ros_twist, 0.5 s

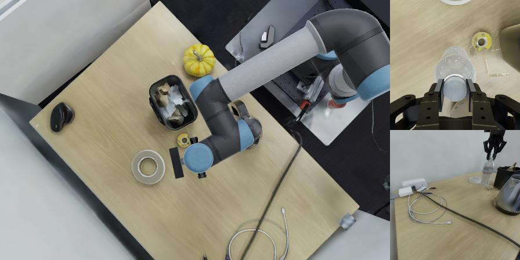R 596 -47 247, -1 0 -100, -54 -84 0, 25. Camera 598 -60 1476, -5 -5 -100, -70 71 0

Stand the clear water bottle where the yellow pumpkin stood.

twist: {linear: {x: 0.194, y: 0.096, z: -0.035}, angular: {x: -0.01, y: 0.00, z: 0.81}}
gripper: {position: 0.000}
